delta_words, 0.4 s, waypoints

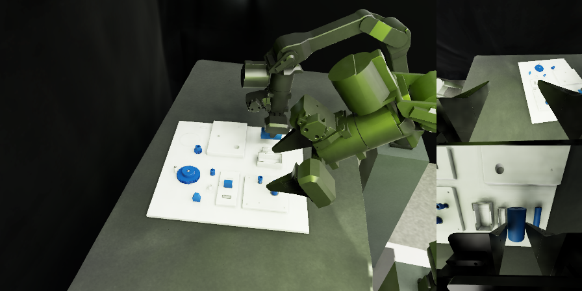R 157 628 810, -4 100 1, 8 0 100, 29. L 97 406 429, -76 63 16, 21 -1 98, 86. Camera 693, 0 65 76, 100 0 0

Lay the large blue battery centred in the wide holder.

R left 10 near 30 tipaway 0 close 7 L right 0 tipaway 0 close 1
